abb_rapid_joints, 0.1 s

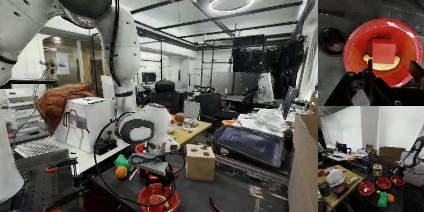R joints -16 41 1 -132 -3 173 -43, 466 -119 107, -1 1 -100, -50 87 2, 66. Camera 164 -563 564, 57 80 -21, 82 -58 1
MoveAbsJ [-16.0,40.8,0.7,-132.1,-2.7,173.4,-43.3], vmax, fine, tool0;
g_MoveTo 65.7;

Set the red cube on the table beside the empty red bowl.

MoveAbsJ [-16.0,49.5,0.0,-126.4,-3.2,176.6,-43.8], vmax, fine, tool0;
g_MoveTo 65.9;
